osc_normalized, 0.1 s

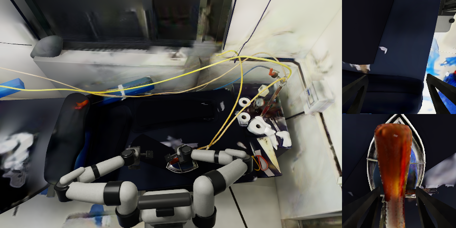R 327 -100 104, -1 -1 -100, 95 31 -1, 55. L 299 182 179, -2 0 -100, -100 -1 2, 89. Camera -97 -33 1386, 51 -1 -86, -7 -100 -2

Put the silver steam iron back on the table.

[-0.012, -0.012, 0.001, 0.001, -0.004, -0.021, 0.08, 0.000, 0.000, 0.000, 0.000, 0.000, 0.000, -0.99]
